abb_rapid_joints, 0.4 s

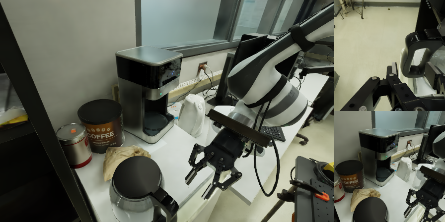R joints 29 15 -17 -137 94 122 36, 480 278 153, 13 86 -49, 99 -15 0, 45. Camera 430 520 523, 46 -70 -55, -80 -59 8
MoveAbsJ [29.1,14.6,-16.8,-137.4,93.7,122.3,36.3], vmax, fine, tool0;
g_MoveTo 45.2;

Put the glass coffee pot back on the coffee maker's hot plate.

MoveAbsJ [24.4,23.7,-13.5,-130.2,92.8,115.5,32.6], vmax, fine, tool0;
